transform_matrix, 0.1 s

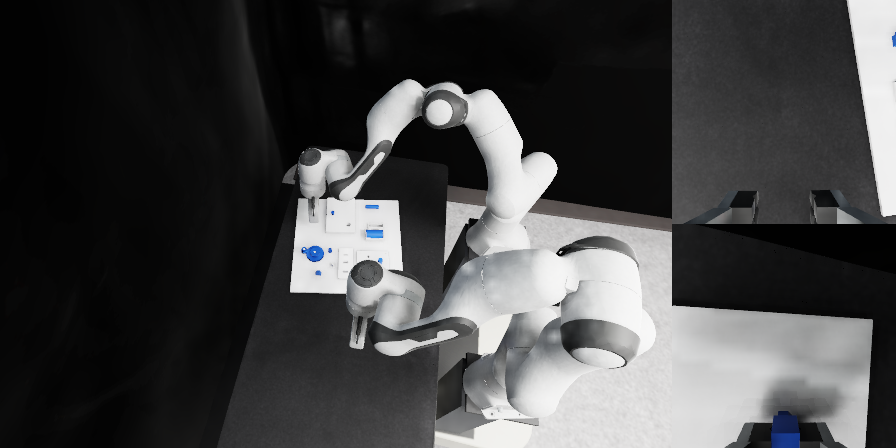R 637 -273 27, 0 -2 -100, 22 -97 2, 12. L 401 178 200, 0 0 -100, 0 -100 0, 27. Camera 400 562 1298, 10 -52 -85, -98 -18 0
right matrix: 0.975 0.223 0.004 0.637 0.223 -0.975 -0.016 -0.273 0.001 0.017 -1.000 0.027; gripper: 0.012
left matrix: 1.000 0.001 -0.003 0.401 0.001 -1.000 -0.002 0.178 -0.003 0.002 -1.000 0.200; gripper: 0.027

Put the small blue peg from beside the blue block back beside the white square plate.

right matrix: 0.970 0.242 0.003 0.638 0.242 -0.970 -0.003 -0.272 0.002 0.004 -1.000 0.029; gripper: 0.000
